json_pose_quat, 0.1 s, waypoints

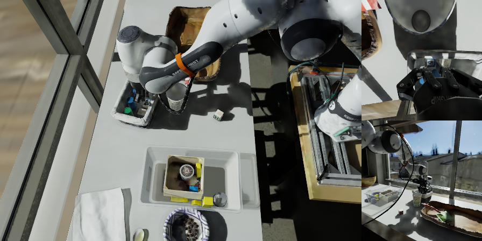R 745 -36 58, 0 0 -100, 20 98 0, 34. Camera 560 485 904, 3 -46 -89, -100 -7 0
{"arm": {"position": [0.745, -0.036, 0.058], "rotation": [0.002, -0.100, -0.995, 0.002], "gripper": 0.034}}

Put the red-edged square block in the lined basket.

{"arm": {"position": [0.730, -0.035, 0.106], "rotation": [0.001, -0.100, -0.995, 0.001], "gripper": 0.037}}
